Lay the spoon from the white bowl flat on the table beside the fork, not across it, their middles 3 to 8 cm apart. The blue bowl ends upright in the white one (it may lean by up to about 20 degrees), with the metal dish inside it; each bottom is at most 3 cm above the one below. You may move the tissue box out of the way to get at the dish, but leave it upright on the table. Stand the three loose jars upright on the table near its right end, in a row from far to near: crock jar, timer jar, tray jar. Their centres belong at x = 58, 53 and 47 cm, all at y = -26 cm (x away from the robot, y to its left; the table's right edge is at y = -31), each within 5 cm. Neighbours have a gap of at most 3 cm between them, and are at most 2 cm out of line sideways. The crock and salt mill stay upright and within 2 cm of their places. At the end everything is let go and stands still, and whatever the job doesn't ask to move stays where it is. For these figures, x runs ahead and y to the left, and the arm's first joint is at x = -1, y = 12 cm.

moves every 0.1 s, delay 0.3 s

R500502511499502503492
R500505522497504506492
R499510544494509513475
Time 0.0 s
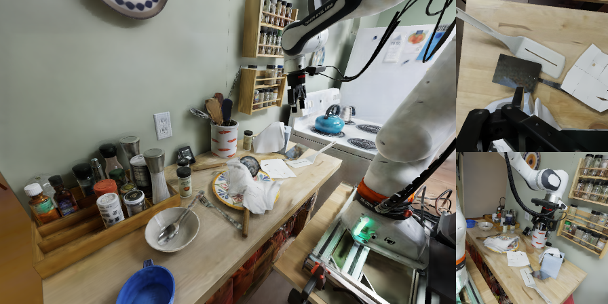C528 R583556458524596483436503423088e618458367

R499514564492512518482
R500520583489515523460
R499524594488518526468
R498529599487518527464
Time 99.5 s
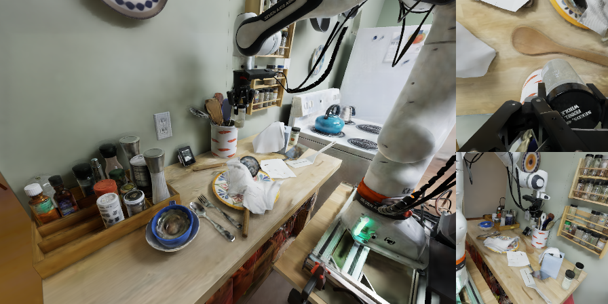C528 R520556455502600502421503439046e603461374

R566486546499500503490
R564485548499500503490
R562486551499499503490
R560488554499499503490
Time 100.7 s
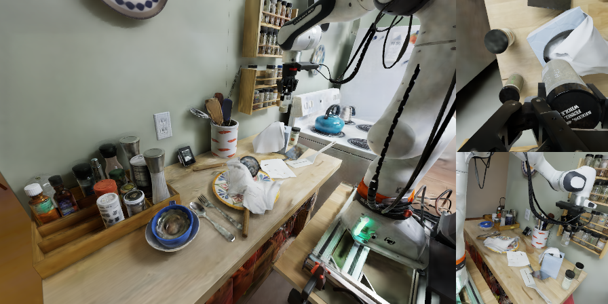C528 R578551501503600500418502442046e609463387

R521546543502499504490
R515539536502499504490
R507523525503499504490
R502511518503498504490
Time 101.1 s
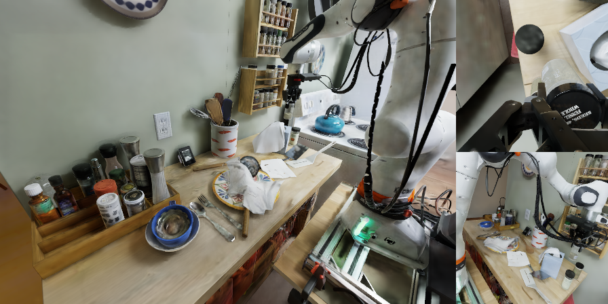C528 R590565514503600498418502443046e607469400

R499503512503498504490
R499499509503499504490
R499500508503499504490
R499501507502499504490
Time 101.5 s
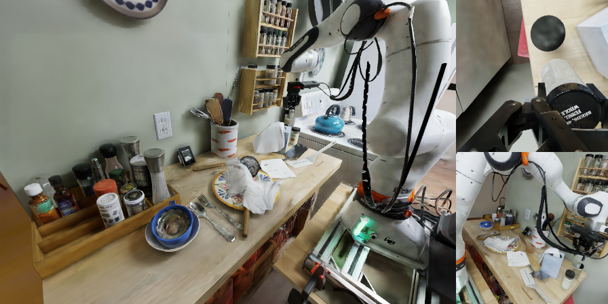C528 R593573520503600498418502443046e606473406

R500502505502499503490
R501502503
R500502502
R498502500
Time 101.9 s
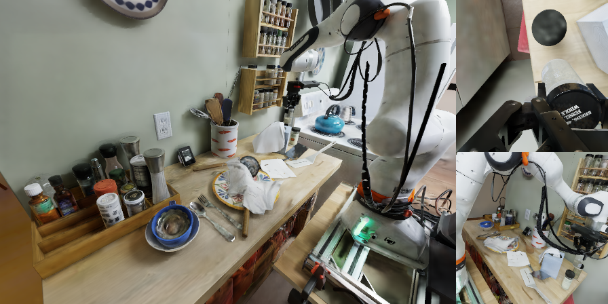C528 R593572521501600500418501442046e606474407

R498501499
R498501498
R499500498
hold
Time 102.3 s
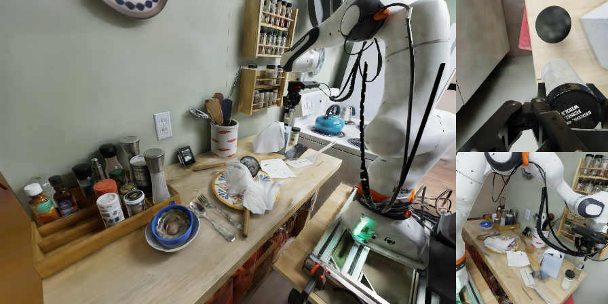C528 R593573522500600500419500442046e606474407

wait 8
R500508499
R500517498
R500527498
R500534499
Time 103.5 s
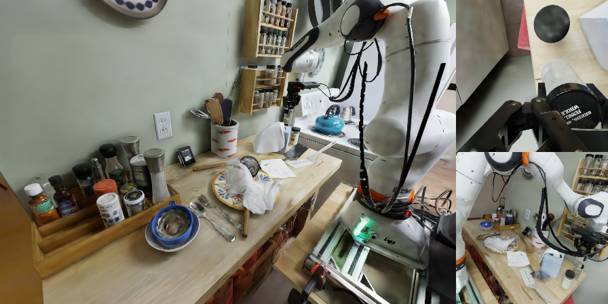C528 R593573522500600500419500442046e606474407

R500538501
R499540503
R499540503
R499539504
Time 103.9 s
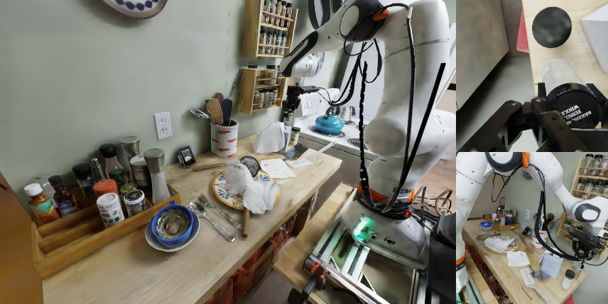C528 R593580521500600501419501442046e606474408

R500538504
R500537504
R500531504
R499525504
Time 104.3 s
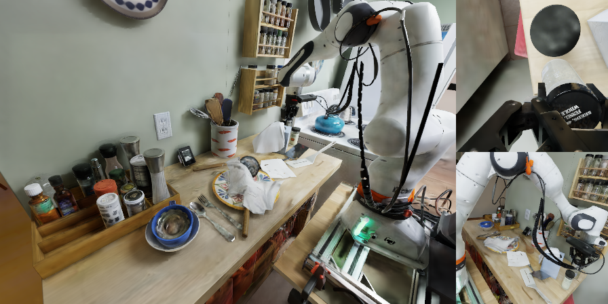C528 R593592521501600501418501442046e605478412

R499519504
R499515504
R500510503
R500507503
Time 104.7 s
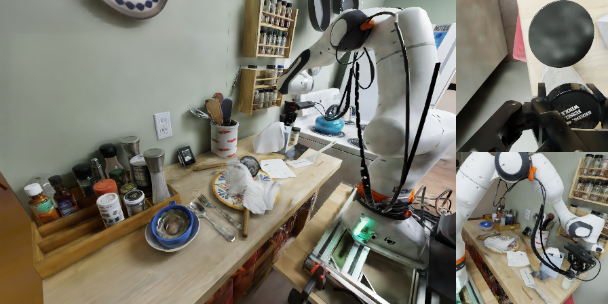C528 R593600521501600500418501443046e604480414

R500505503
R500504503
R500504503
R500504503
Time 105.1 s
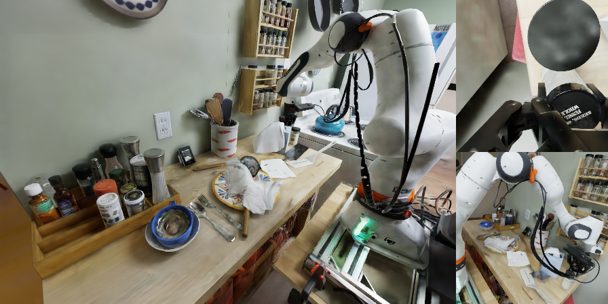C528 R593602521501600501418501443046e604481415

R500503503
R500502503
R499501503
R499500503
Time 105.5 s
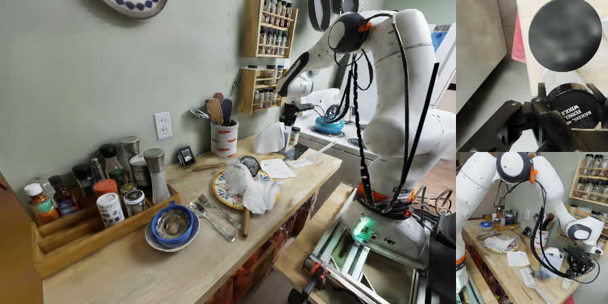C528 R593603521500600500418500442046e604481416

R499499503
R499499503
hold
hold
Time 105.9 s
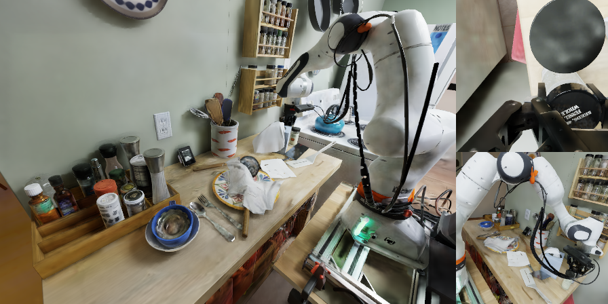C528 R593603521500600500419500442046e603482416

hold
hold
R500500498499500500530
R500500498499500500530
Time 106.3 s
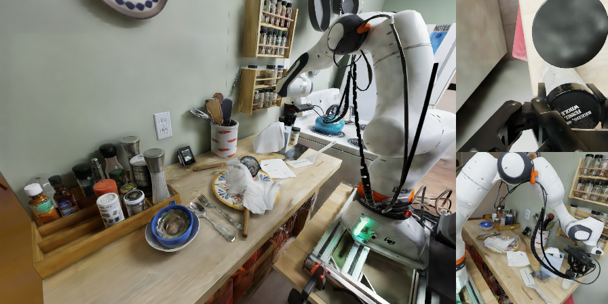C528 R593603522500600501419501442046e603482416

R500499498499500500530
R500500498499500500523
R500500497499500500514
R501501497499500500505
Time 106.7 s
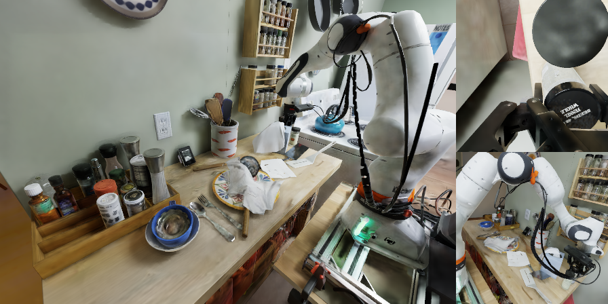C528 R593603522500600501419501442061e603482416

R501501497
R501500498
hold
hold
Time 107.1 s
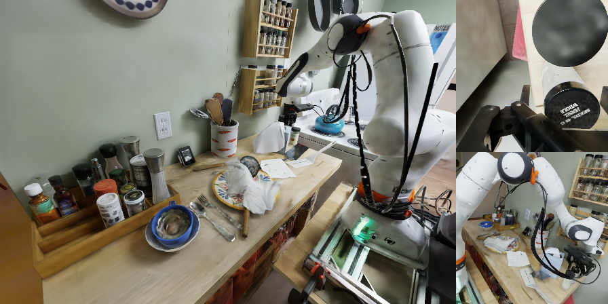C528 R593603522500600500419500442075e603482416

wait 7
R500490499
R500480499
R500465499
R500453500
R504445497
R508442493
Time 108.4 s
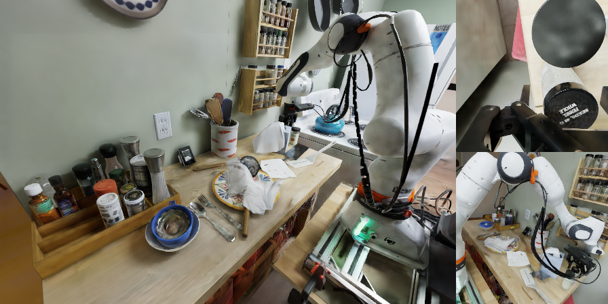C528 R593601522500600500419500442075e604481416

R515443488500501498510
R520444484500501498510
R520452484500500497511
R519461484
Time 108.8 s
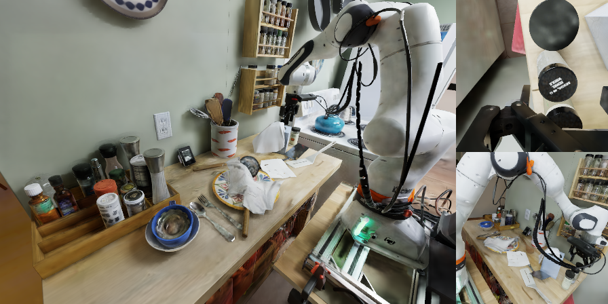C528 R592587521498600500419498442076e605477411

R514477487
R510490490
R508498493
R508501494500500497500
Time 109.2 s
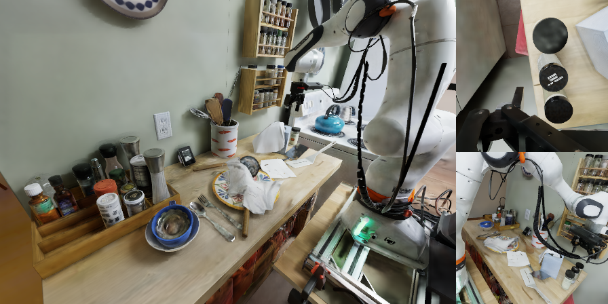C528 R596571518497600500418498442088e608471404

R506500496
R504498498
R501497500
R499498501
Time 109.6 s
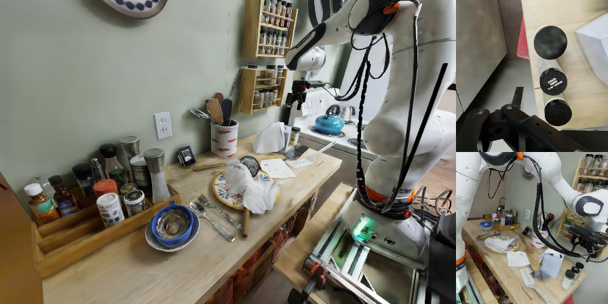C528 R598571517499600499419499442088e609470402

R498499501
R498501501
R499501502
R500501502
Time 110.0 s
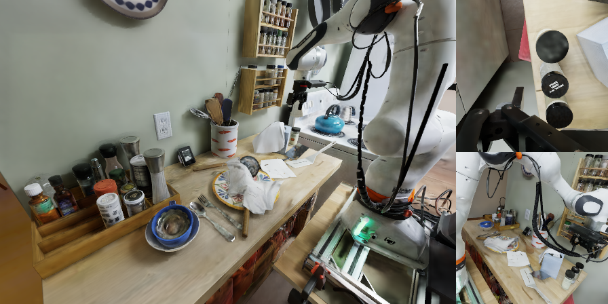C528 R598570516500600499419499442088e609470402

R500501503
R500501503
R500501502
hold
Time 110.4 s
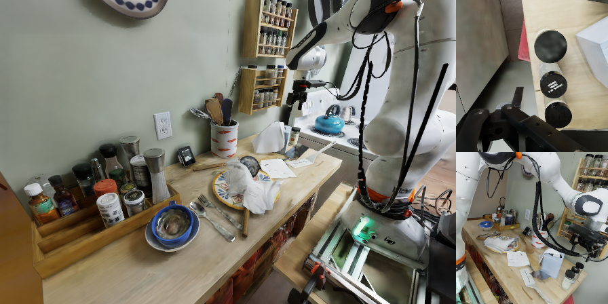C528 R598570516500600499419499442088e609470402

hold
hold
R493501492
R486502483
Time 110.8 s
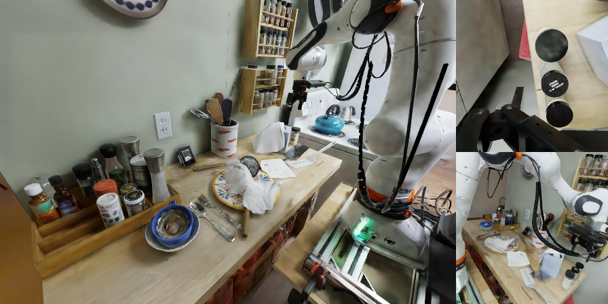C528 R598571516500600500418500442088e608469401

R472502464
R461501449501499501500
R452499434
R447498425
R446498419
R447499418502499501500
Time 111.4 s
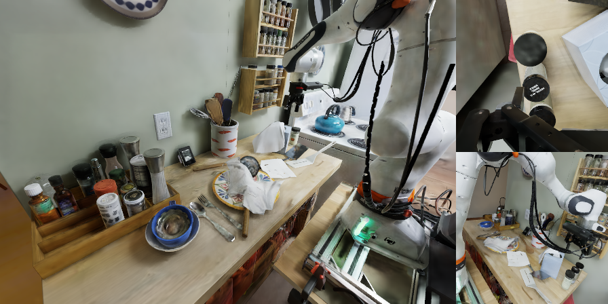C528 R588573506500600500418500442088e608466395

R449500419
R450500420503499502500
R451500422503499502478
R452500424503499502478
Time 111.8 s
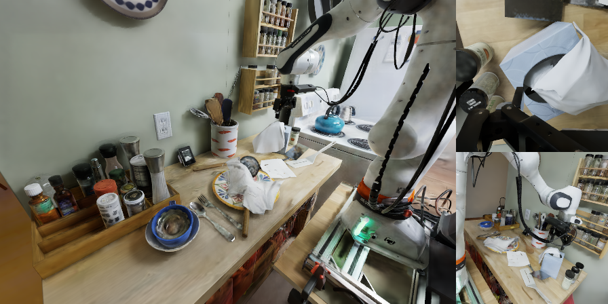C528 R572574487500600500419500441088e609462383

R452501425504499502460
R451501426504499503462
R451502427504499503460
R451502427503499503460
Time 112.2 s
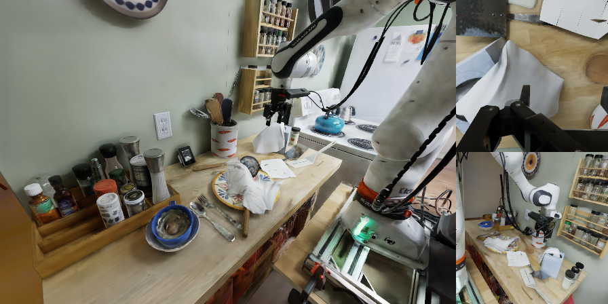C528 R555575464498600502420499440072e612459370

R450502427503499503460
R448502428502499503461
R447502428502500503471
R446502429502500503480
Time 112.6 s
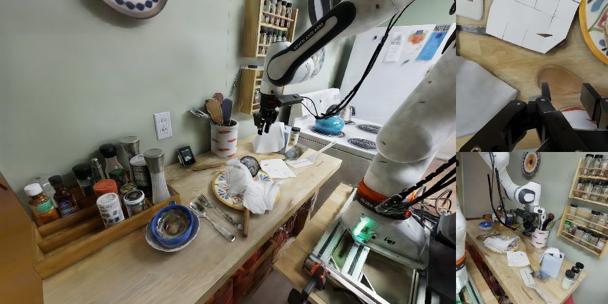C528 R540577441497600506422501438034e615458361

R446503429501500504490
R445503430501500504500
R445505430501499503500
R443507430501499503500
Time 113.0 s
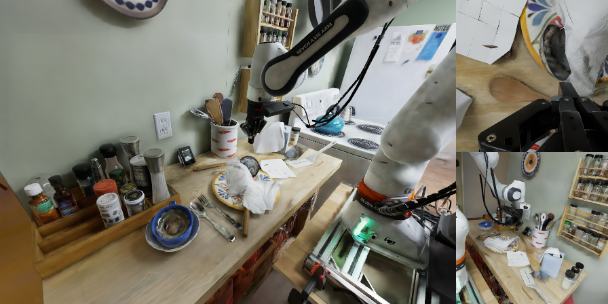C528 R523579419495599509423502436001e615458356

R442509433
R440509436
R439509439499500501500
R437510440
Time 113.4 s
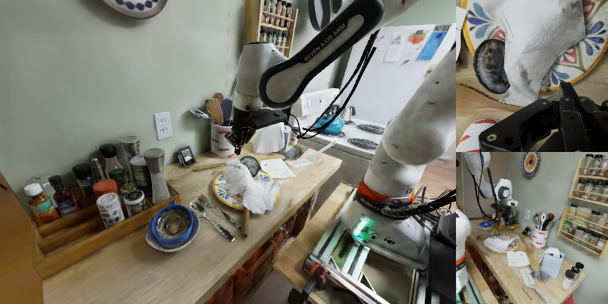C528 R507581394490599513424501435000e611459355

R437511439
R436512437
R437512437497500499500
R438512437497501498500
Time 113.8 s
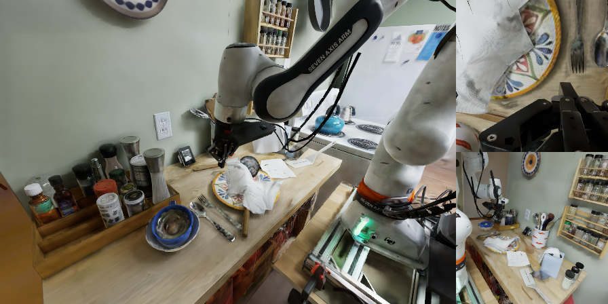C528 R493583375488598515425501434000e602460359

R441511440498501497500
R442511442498502497500
R450509453498502497500
R458508465498502497500
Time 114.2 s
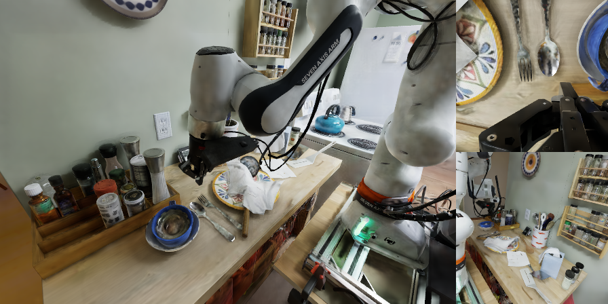C528 R478586355485598514426499433000e589464365

R470506483499502496500
R480503496500503497500
R487501503500503497500
R491499506501502497500
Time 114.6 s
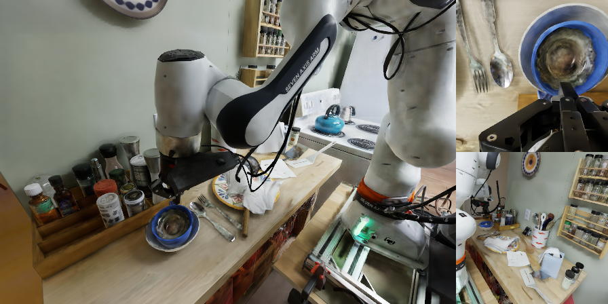C528 R467589341485598512426498432000e577470367

R494498506501502497500
R494498505501502497500
R495498503
R496500502
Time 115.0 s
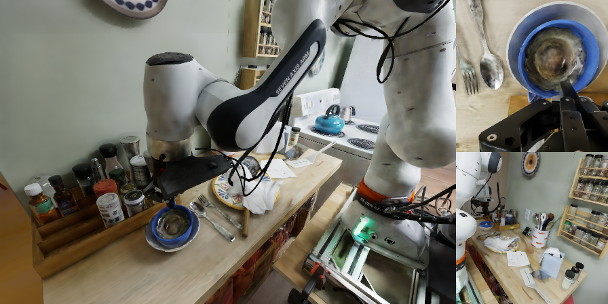C528 R465590341486598512426498433000e574472368

hold
hold
hold
hold
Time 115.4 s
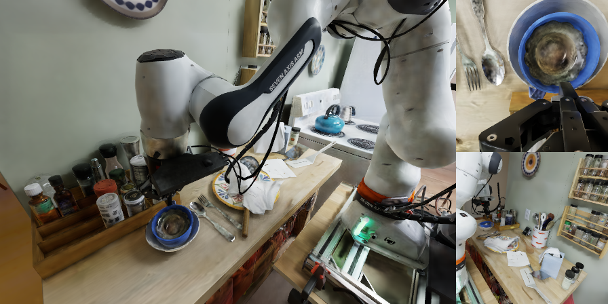C528 R464589342488598513425500434000e573473369

R502499500
R502499500
R502499500
R502499500
R502499500
R502499500
R500508502
R499518503
R498529505
R496539505
R494538503
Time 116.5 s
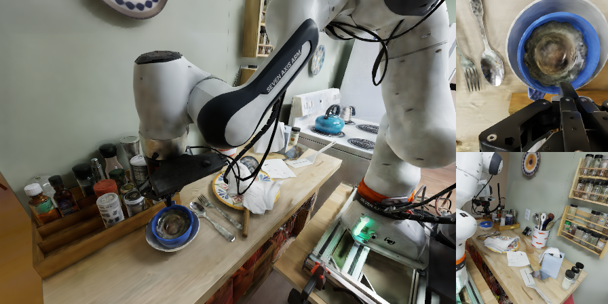C528 R464590342489598513425501434000e571474369

R493534500498499502500
R493525498498499503500
R493518498498499503500
R493514497499499503500
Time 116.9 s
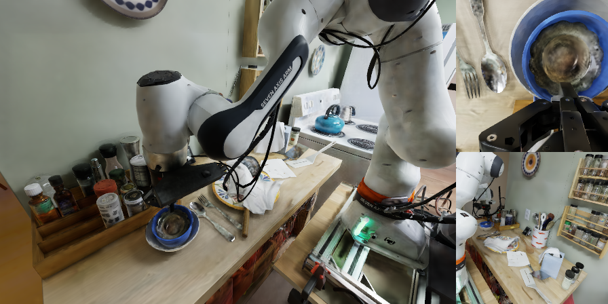C528 R464600344491599514425503434000e568476370

R493513497499500503500
R493513497499500503500
R493514497499500503500
R493511497499499503500
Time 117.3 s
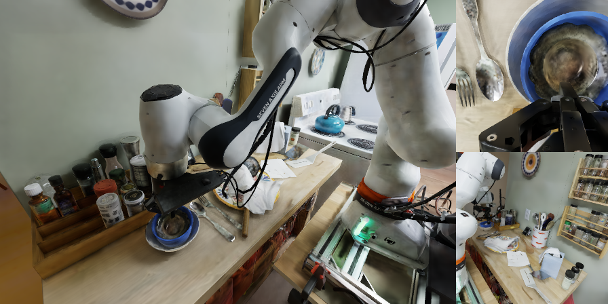C528 R464604345491599514425502434000e566478371

R494511497
R495510497
R495510497
R495510498
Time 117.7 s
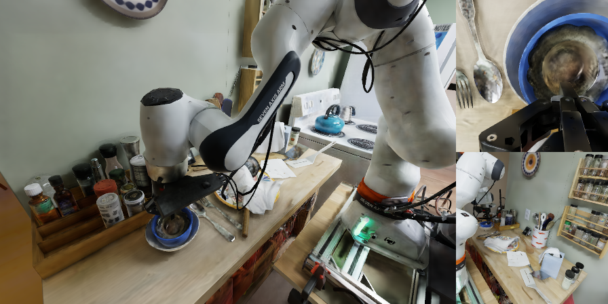C528 R463605344490598515425502434000e565479370

R496510498
R498508499
R498503500
R498496500
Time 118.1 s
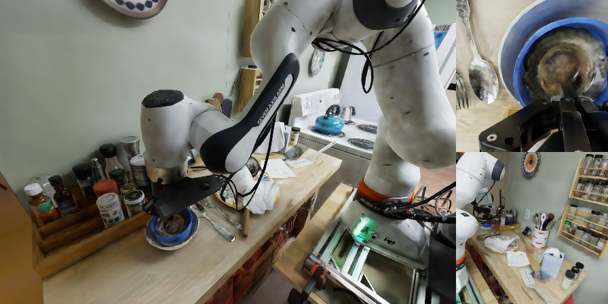C528 R463606344489598514425501434000e564479371

R498493501
R498492501
R499493501
R500494500
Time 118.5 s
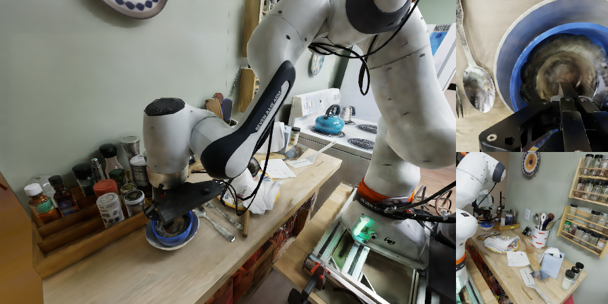C528 R463609344489599513425500434000e563481371

R501495500
R502496500
R503498500
R504499500
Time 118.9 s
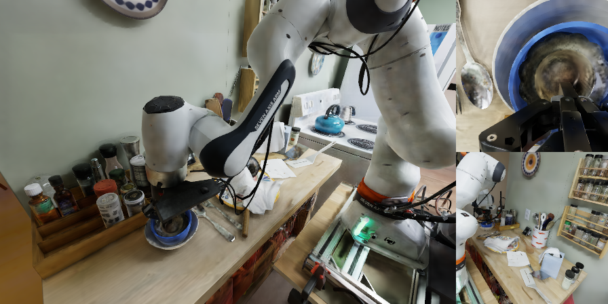C528 R461608344488598513425499434000e563481371

R504501500
R504501501
R504501501
R505496500
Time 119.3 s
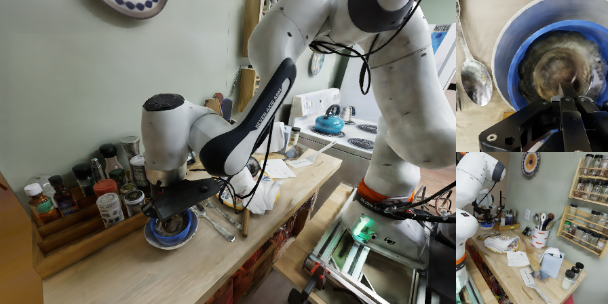C528 R461607344487598513425499433000e564480371

R505492499
R505487498
R505484498
R506481497
R507479497
R509477496498498498500
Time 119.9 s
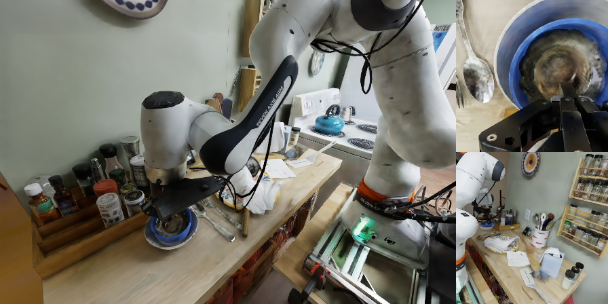C528 R461605344487598514425500433000e564479370

R510475496498496498500
R513471495500483496514
R515468495501470494506
R515466495502460493509
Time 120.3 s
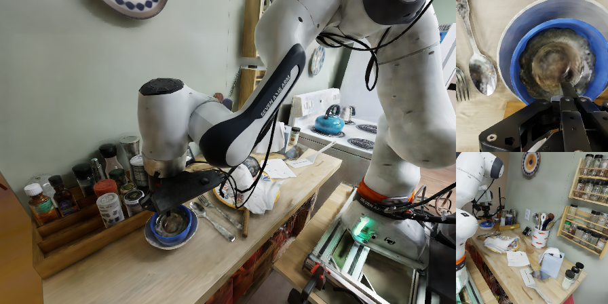C528 R462599342487598514425500434000e568476369

R514465497503456493500
R509470501503454493507
R504474504503453493500
R497484507503453493500
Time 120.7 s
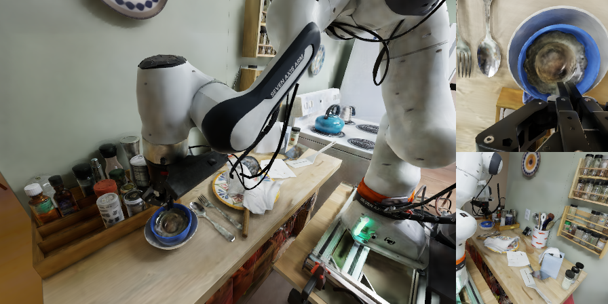C528 R464589340487598513446504416009e573473369

R492492509502453493500
R487501509502453492500
R483508509501452492500
R480517508501452492500
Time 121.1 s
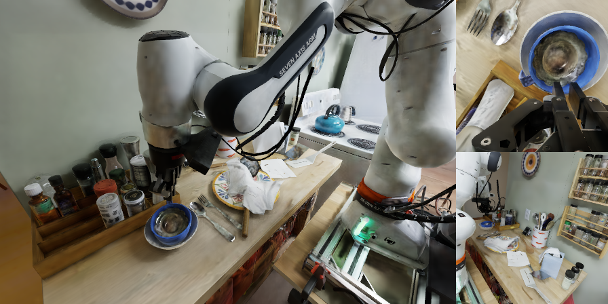C528 R466582342487598513496513401014e577470369

R477526508501452493500
R476530508500456494500
R476532506499461494500
R479523503498474496500
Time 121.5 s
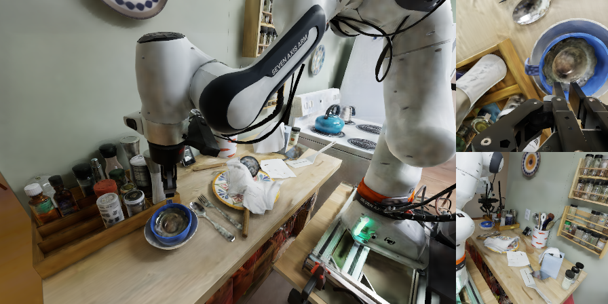C528 R464585345489599513542517411014e574472372

R482513500497484498500
R484505498497492500500
R486501498497495501500
R488500499497496501500
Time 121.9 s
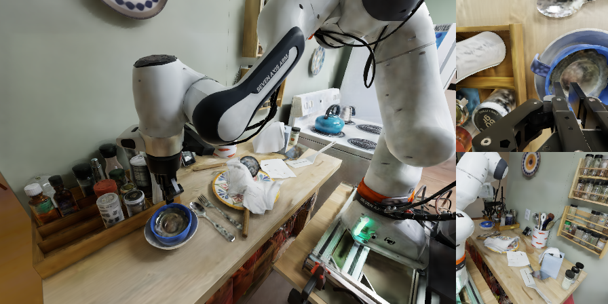C528 R462592347491599512566515427014e569476376

R489500499497497501500
R490501500498498500500
R493502500
R496503499
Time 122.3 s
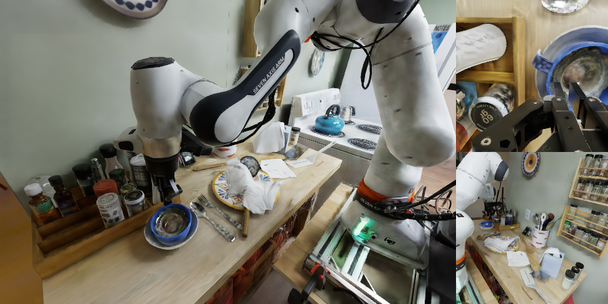C528 R460592347491599511570515430014e568478377

R499502499
hold
R502498500
R502498501
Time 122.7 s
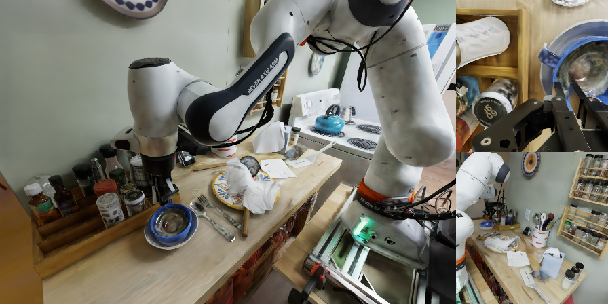C528 R458593346490599509570513430014e567479378

R502498501
R502499502
R501499502
R501499501
